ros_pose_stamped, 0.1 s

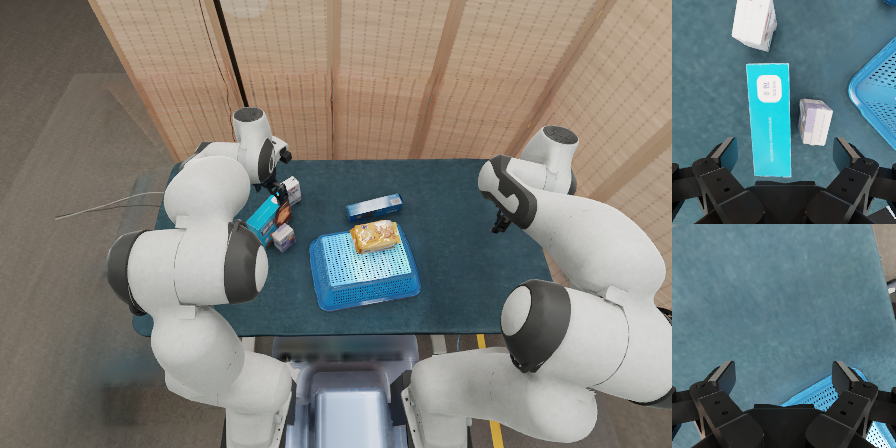R 436 -427 271, 0 0 -100, -93 37 0, 85. L 543 244 220, -1 1 -100, -56 -83 0, 85. Camera -102 34 1125, 52 0 -86, 1 -100 0
right_pose: {position: {x: 0.4363, y: -0.4268, z: 0.2714}, orientation: {x: -0.560, y: 0.828, z: 0.001, w: 0.002}}
right_gripper: {position: 0.0849}
left_pose: {position: {x: 0.5430, y: 0.2442, z: 0.2198}, orientation: {x: -0.956, y: 0.294, z: 0.004, w: 0.002}}
left_gripper: {position: 0.0846}

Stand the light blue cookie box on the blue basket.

right_pose: {position: {x: 0.4363, y: -0.4268, z: 0.2716}, orientation: {x: -0.560, y: 0.828, z: 0.001, w: 0.002}}
right_gripper: {position: 0.0846}
left_pose: {position: {x: 0.5492, y: 0.2635, z: 0.1974}, orientation: {x: -0.960, y: 0.280, z: 0.000, w: 0.000}}
left_gripper: {position: 0.0845}
